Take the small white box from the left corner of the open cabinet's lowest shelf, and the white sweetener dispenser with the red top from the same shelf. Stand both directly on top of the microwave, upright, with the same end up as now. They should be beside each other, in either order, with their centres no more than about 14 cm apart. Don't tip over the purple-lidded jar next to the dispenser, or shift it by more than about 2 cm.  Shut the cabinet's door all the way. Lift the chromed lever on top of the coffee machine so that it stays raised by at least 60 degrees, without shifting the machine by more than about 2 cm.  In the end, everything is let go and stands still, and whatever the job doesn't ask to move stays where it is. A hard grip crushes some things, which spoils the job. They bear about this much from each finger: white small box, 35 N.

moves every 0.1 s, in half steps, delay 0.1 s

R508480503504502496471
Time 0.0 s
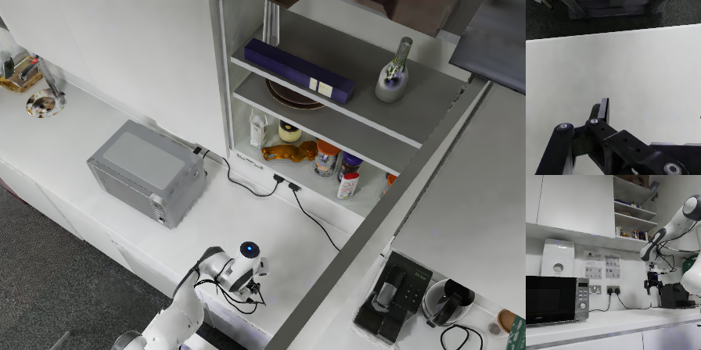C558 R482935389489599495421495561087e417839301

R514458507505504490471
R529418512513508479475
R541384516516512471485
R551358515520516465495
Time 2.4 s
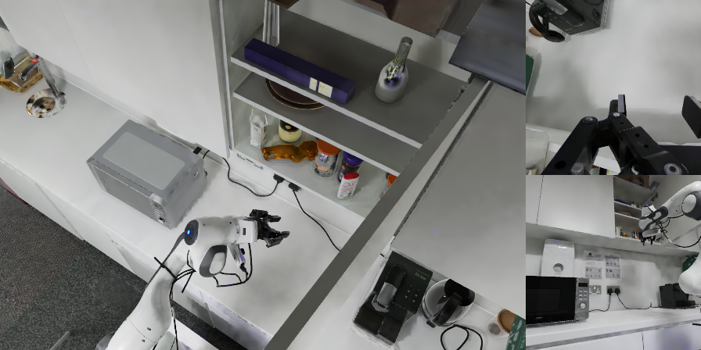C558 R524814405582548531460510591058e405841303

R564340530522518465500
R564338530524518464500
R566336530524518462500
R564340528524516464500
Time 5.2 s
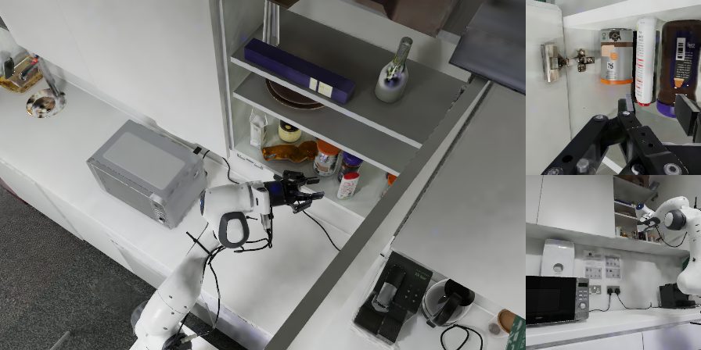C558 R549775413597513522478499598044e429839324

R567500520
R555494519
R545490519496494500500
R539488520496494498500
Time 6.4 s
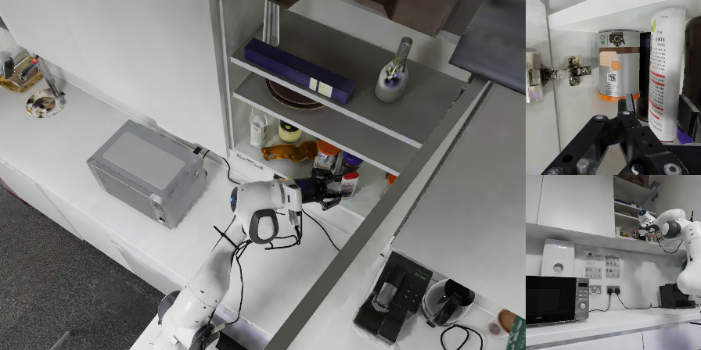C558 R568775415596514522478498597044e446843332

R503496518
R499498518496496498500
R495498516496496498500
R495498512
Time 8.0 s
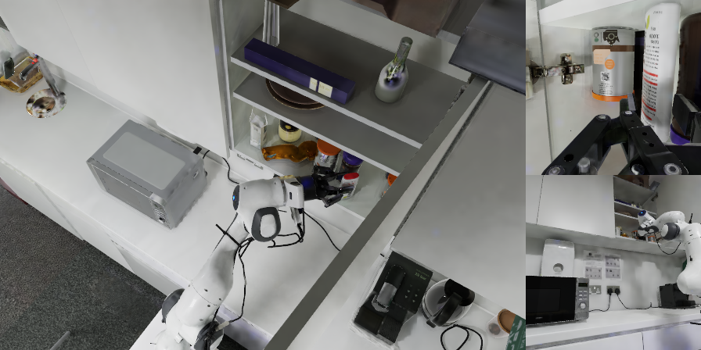C558 R568775418596514524476500597027e448844334

R500500500500500500477
R500500500500500500485
R500500500500500500485
R500500500500500500485
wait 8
R492484495
R483466491
R457466479
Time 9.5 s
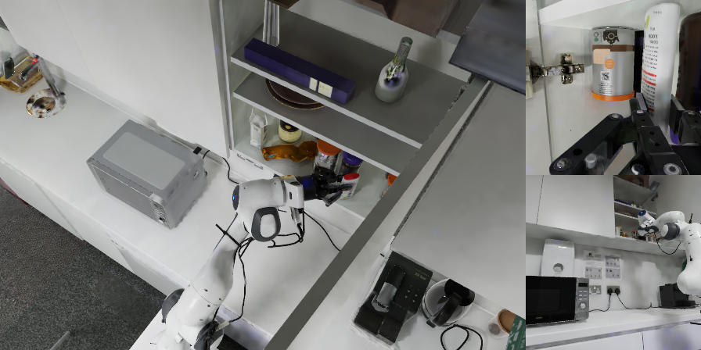C558 R567773417596514524476500597024e447844333

R434472470
R418486463
R405498456
R399506448
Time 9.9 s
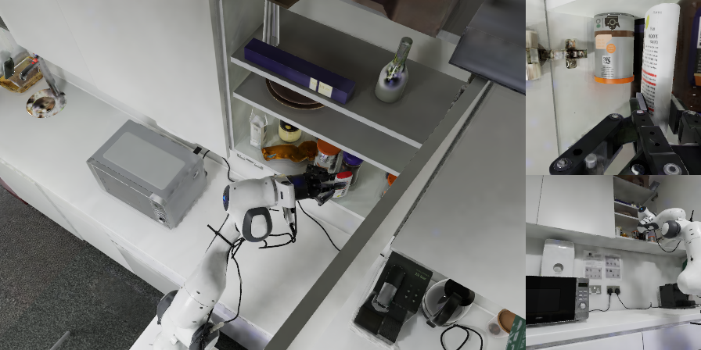C558 R558769415596513525475500597024e442842330

R398514444
R398520446
R397526450498498502490
R399528456500496500490
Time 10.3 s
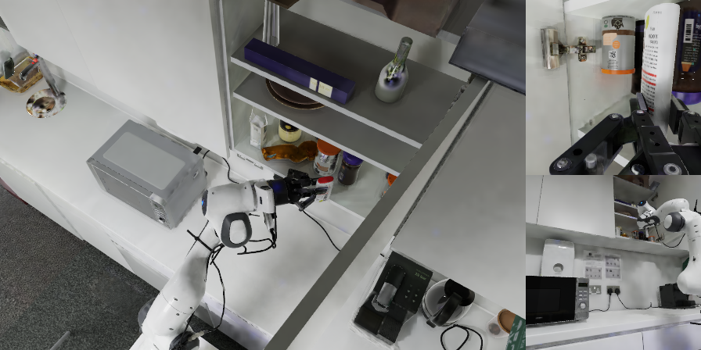C558 R542767408596514525475500597024e426839322

R398538472500488500490
R399546488500480500490
R400552500500476502490
R405558512500470502490
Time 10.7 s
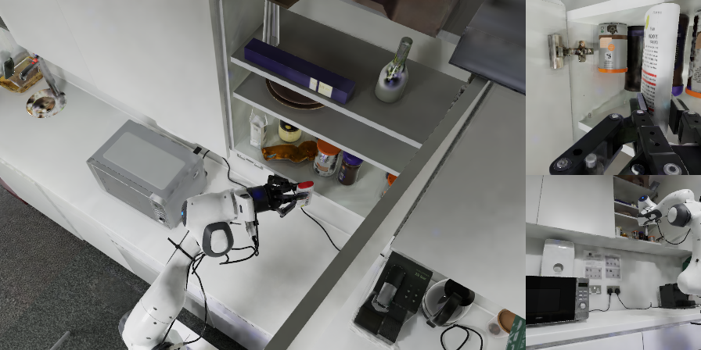C558 R530770407594513532468500595023e415839315

R407560522500466500490
R410562530500462500490
R412564533500460500490
R412564535500460500490
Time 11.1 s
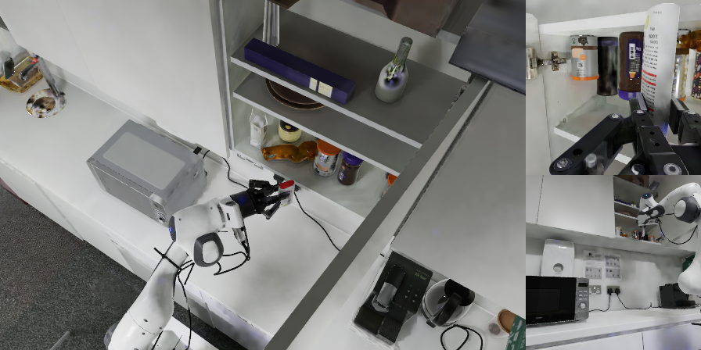C558 R518776412587514548452500588023e408840306

R412562535500460500490
R410560536500460500490
R410558536500460500490
R408556534500460500490
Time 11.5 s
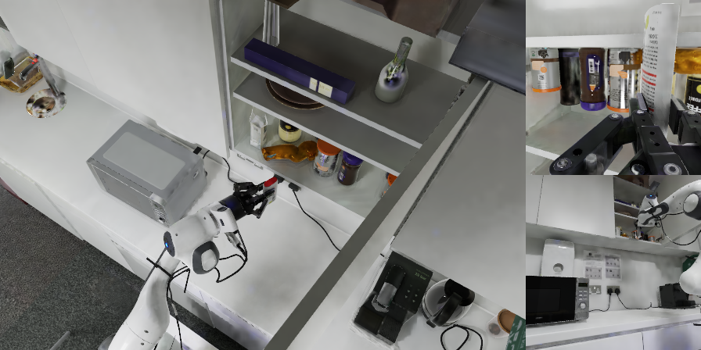C558 R504785420574515566434500575023e406842297

R408554534502460498490
R410552534502462498490
R410554534502462500490
R412552533502464500490
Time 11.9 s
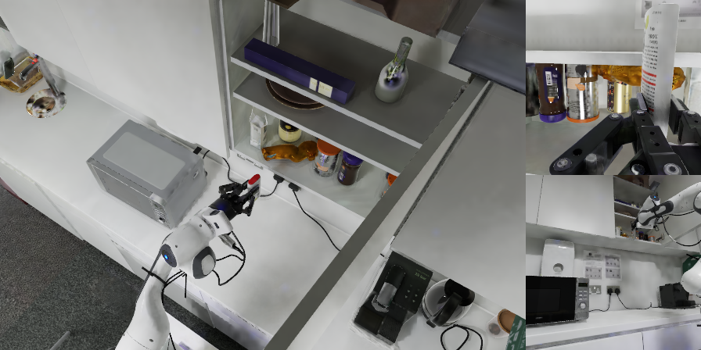C558 R493791426562515577422501563023e408843290

R412550533502464500490
R412550533504466500490
R412548533504466500490
R412548531504468500490
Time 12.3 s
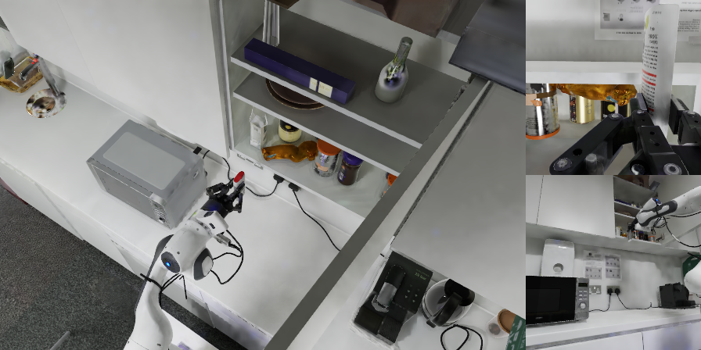C558 R481798433548515586413500548023e412844285

R412548531502470500490
R414546531502470500490
R414544531504472500490
R416544531504472500490
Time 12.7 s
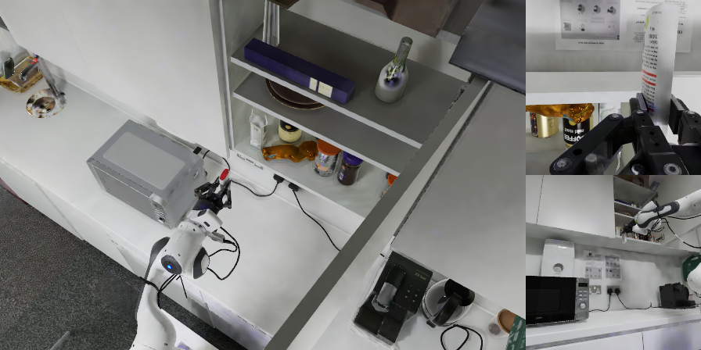C558 R467806440533516593406501533023e417845282

R416544531504474500490
R418544529504476500490
R418542531504476500490
R418542531504478500490
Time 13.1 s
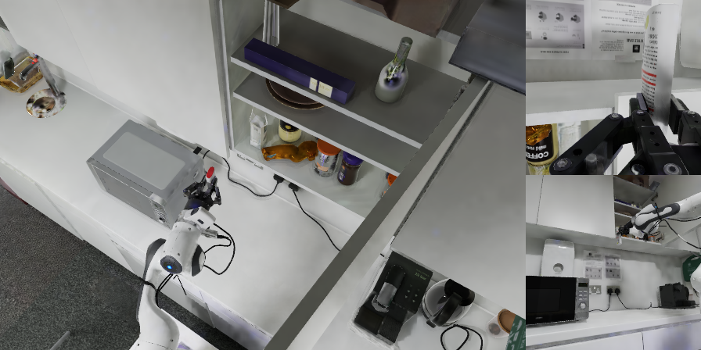C558 R456812445523516596403501523023e421845281

R420542535504478500490
R422540537504480500490
R422540539504482500490
R422540541504482502490
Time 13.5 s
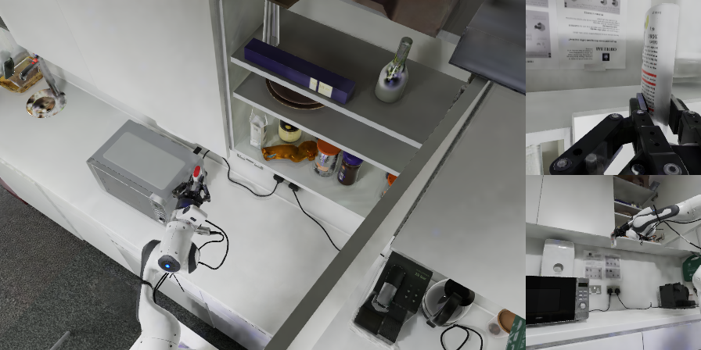C558 R444818450512516598401501512023e424844283

R422540541504484502490
R420540541504484502490
R420538541504486500490
R420538541504486500490
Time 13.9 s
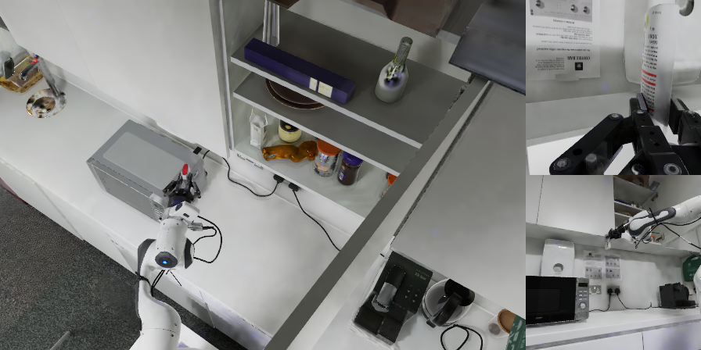C558 R432825457504516599400501504023e426842287

R420538541504488502490
R420538541504488502490
R420538541504488502490
R420538543504488504490
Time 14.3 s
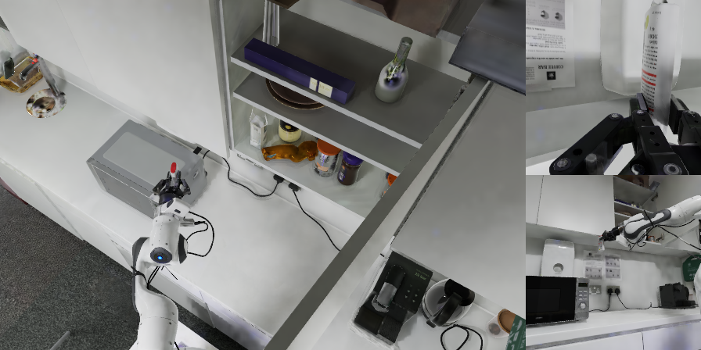C558 R420832463497516599400502497023e426841293

R420538543504488504490
R420538543504488504490
R420536543504488504490
R423534545504488506490
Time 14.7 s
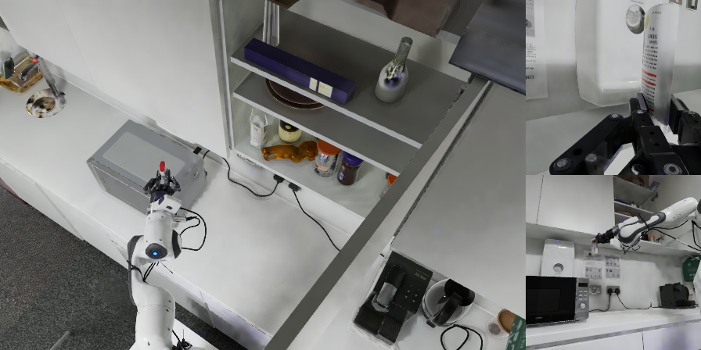C558 R408839469490516598401503490023e425839300

R423532549504488506490
R425530555504490506490
R427530559504490506490
R430530564504490506490
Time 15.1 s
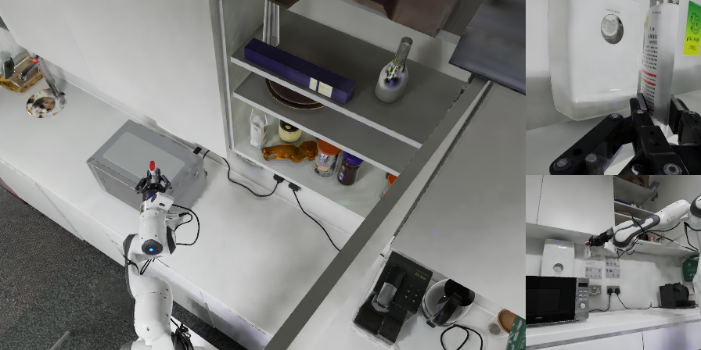C558 R397847475484517597401503483023e424838309

R434530568504492508490
R436530570504492508490
R439530576506494508490
R443530580506494508490
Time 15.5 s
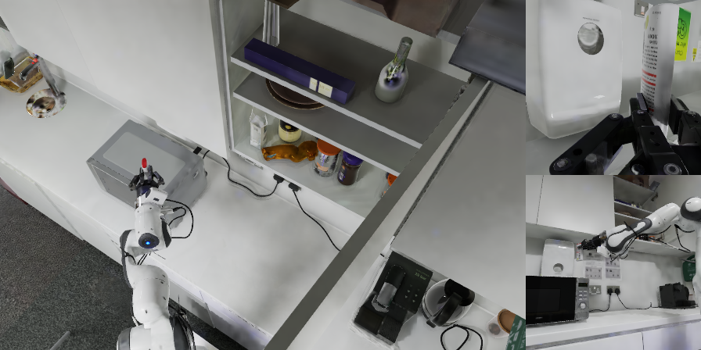C558 R387854483479517596402502478023e422839320

R445530582506496506490
R453530585506496504490
R459530589506498504490
R463528588506498504490
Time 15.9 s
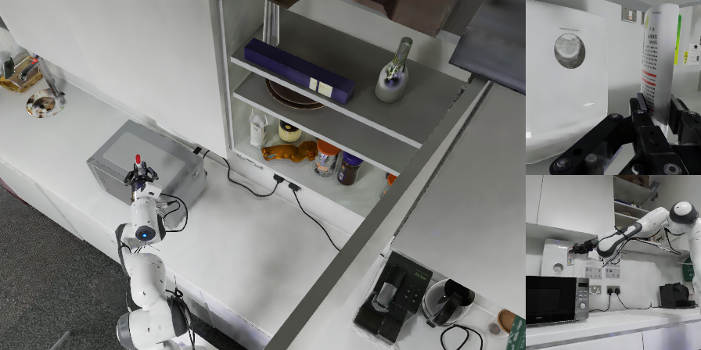C558 R378862493476517595403501475023e419841333

R465528590506500504490
R463530590506498504490
R459530589506498504490
R470514568506500506490
